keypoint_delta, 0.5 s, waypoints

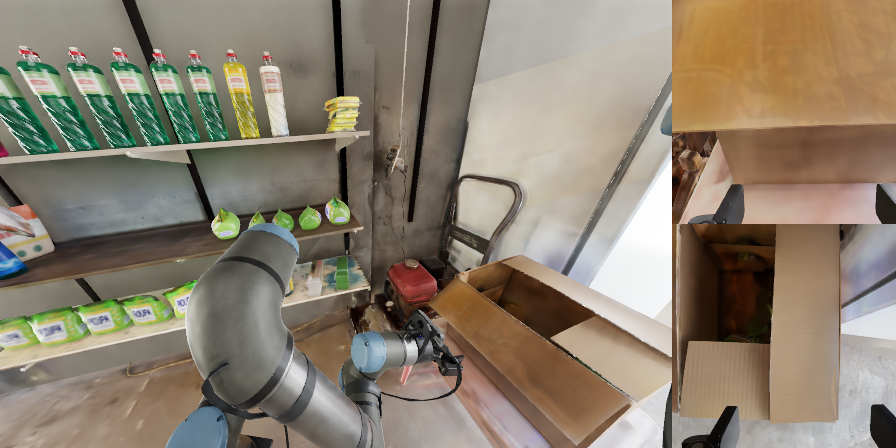R 655 243 286, 2 98 22, 94 -10 34, 87. L 297 581 349, 86 42 29, 32 -1 -95, 87. Camera 761, -3 43 90, 100 7 0

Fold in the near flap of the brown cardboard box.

R500499500496501499504500502 L555520520501501496499499504
